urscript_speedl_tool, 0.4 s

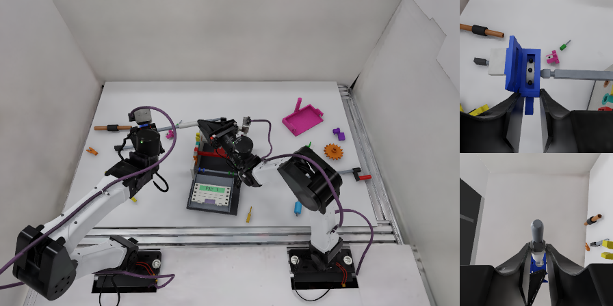R -91 737 571, -55 -12 82, -4 99 11, 16. L -260 738 511, -25 35 90, 96 0 27, 20. Camera 946, 0 85 53, 100 0 0

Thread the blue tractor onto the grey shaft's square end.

speedl(in_tool([0.000, 0.000, 0.000, -0.01, 0.00, 0.00]), a=5) # right
rq_move(255) # right
speedl(in_tool([0.000, 0.008, -0.001, 0.00, 0.00, 0.00]), a=5) # left
rq_move(255) # left
